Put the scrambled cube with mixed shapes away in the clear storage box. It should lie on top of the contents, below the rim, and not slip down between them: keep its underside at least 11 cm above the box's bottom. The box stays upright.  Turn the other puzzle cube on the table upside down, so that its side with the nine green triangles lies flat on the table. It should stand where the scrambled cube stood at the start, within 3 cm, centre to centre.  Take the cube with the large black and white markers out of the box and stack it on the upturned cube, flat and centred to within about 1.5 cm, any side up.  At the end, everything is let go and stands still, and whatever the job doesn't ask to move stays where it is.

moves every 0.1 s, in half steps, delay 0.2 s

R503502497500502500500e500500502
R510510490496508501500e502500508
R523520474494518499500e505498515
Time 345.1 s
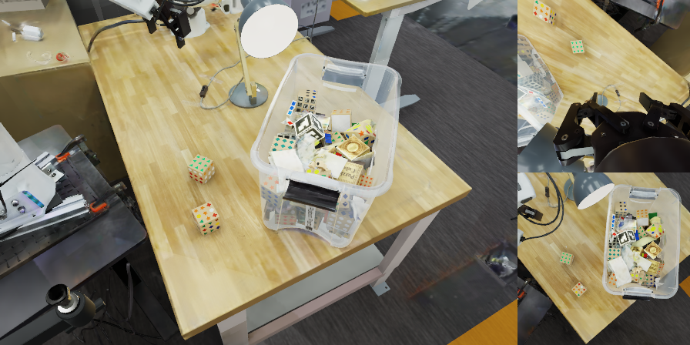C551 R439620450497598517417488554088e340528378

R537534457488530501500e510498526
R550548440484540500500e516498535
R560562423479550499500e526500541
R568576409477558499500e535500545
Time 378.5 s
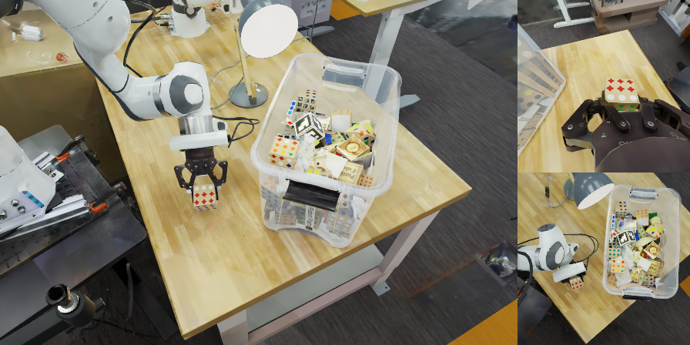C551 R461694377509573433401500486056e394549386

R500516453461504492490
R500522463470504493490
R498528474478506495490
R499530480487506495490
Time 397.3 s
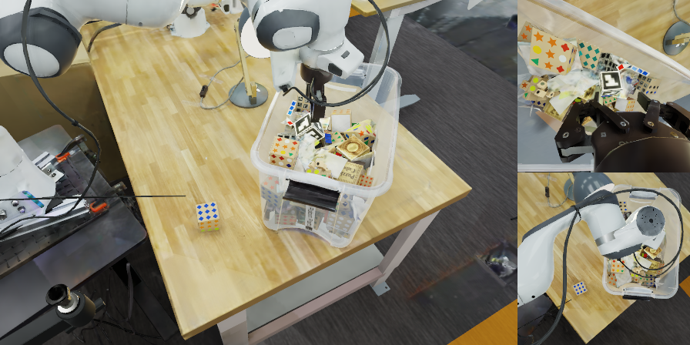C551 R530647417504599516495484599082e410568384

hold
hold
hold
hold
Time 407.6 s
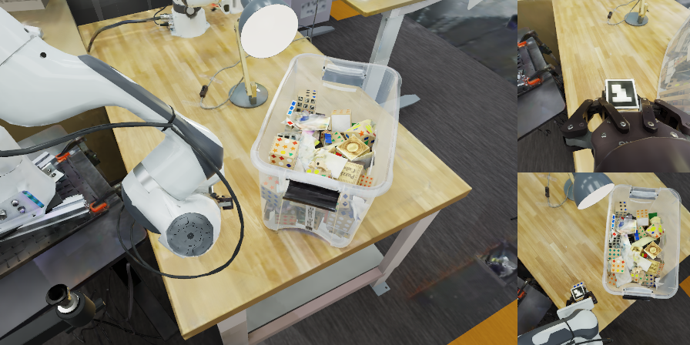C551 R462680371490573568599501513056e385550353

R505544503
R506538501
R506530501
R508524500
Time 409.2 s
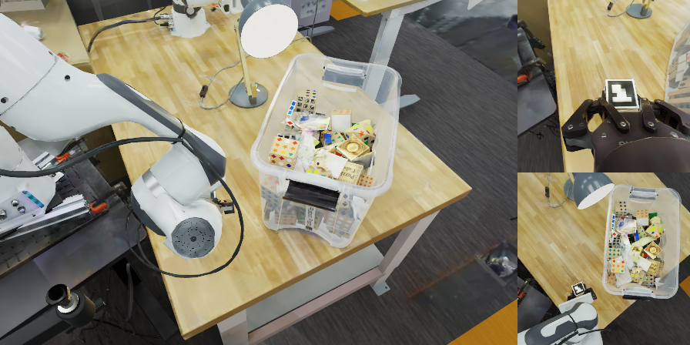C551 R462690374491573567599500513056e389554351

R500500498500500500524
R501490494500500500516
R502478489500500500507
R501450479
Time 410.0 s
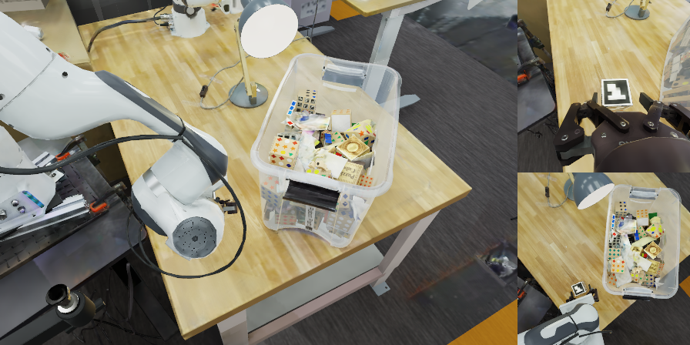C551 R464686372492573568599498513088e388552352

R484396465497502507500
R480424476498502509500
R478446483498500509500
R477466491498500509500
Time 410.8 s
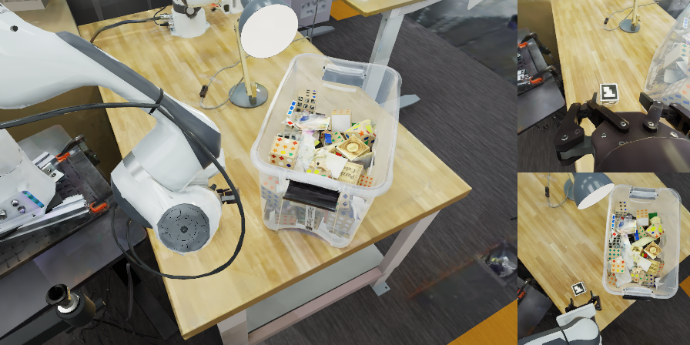C551 R466668366494573568599496513088e381545355

R480486492498500509500
R484486491497500507500
R488488494
R494492499
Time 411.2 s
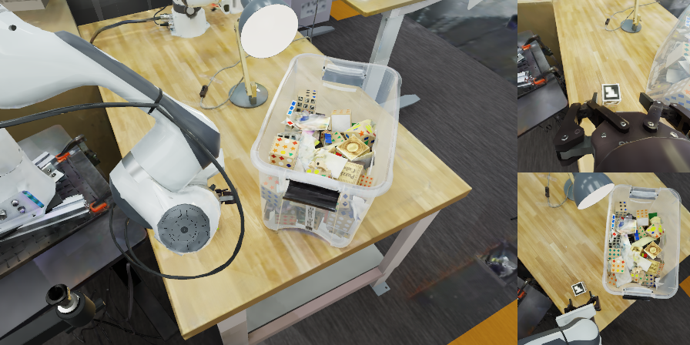C551 R464667366492573568599498513088e380545355

R498496502
R499502504
R499504504
R498504502
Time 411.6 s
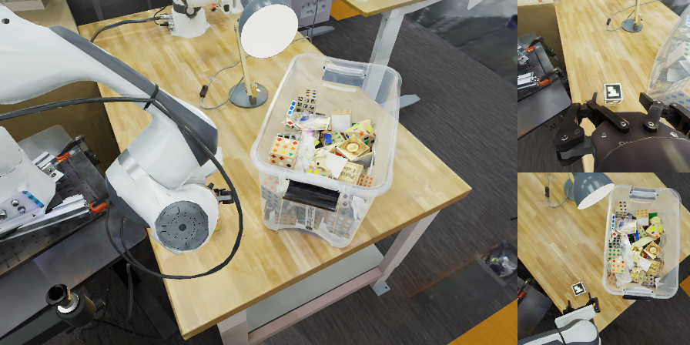C551 R463665365491573567599500513088e379544356

R498504502
R498504502
R500504500
hold
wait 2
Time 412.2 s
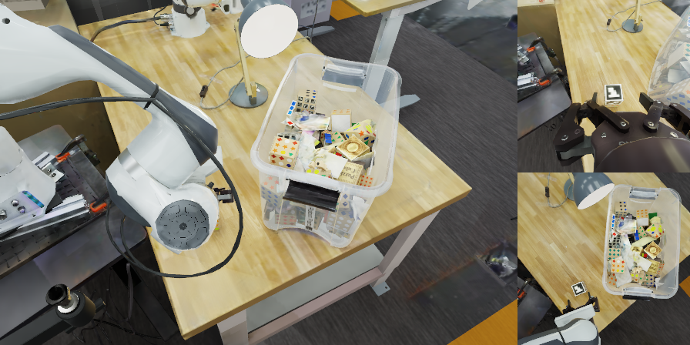C551 R463665366491573567599500513088e379544356

hold
hold
hold
hold
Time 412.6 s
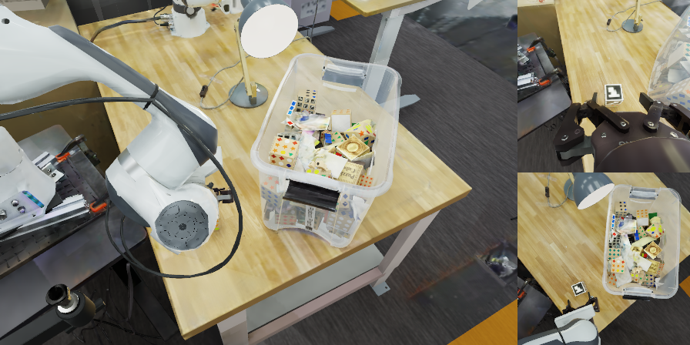C551 R463665365491573567599500513088e379544356

hold
hold
hold
hold
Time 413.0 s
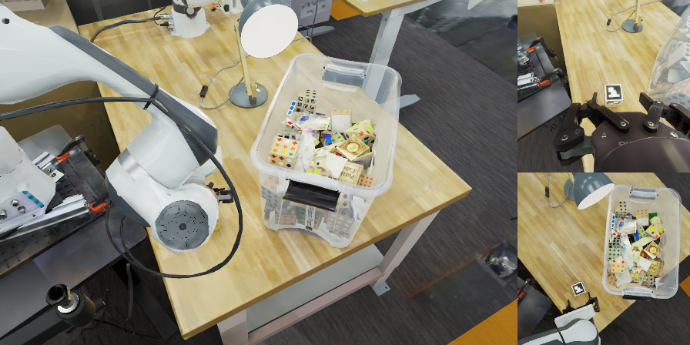C551 R463665365491573567599500513088e379544356

hold
hold
hold
hold
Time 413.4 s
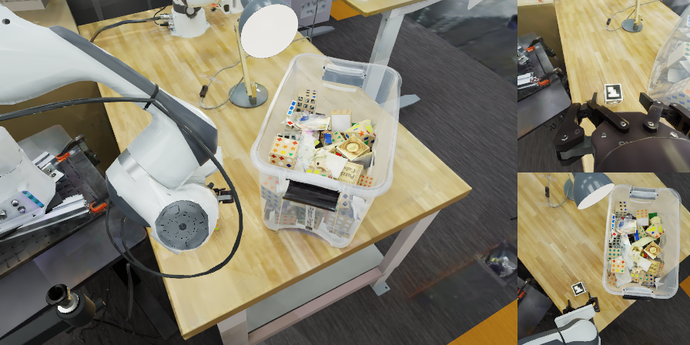C551 R463666365491573567599500513088e379544356

done
